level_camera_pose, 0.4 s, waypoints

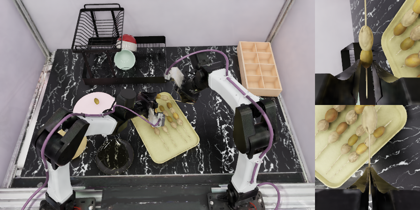R 96 830 540, -55 82 16, 28 0 96, 2. L -20 844 564, 77 34 53, -10 90 -43, 19. Camera 956, -1 85 53, 100 1 0
R524708385445582516528500596002 L495711391577534553490590457019

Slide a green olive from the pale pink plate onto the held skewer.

R524707385446583516528500596000 L500709390582530548490591460016
